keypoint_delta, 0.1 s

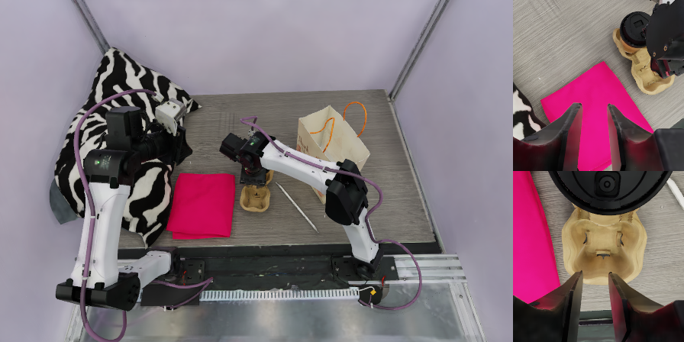R -36 831 429, 1 95 32, 99 4 -13, 24. L -210 615 429, 48 56 67, 82 -2 -57, 24. Camera 952, -3 87 50, 100 3 0

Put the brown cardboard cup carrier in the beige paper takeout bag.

R498508498518505493509500492 L500500503495498506502497500
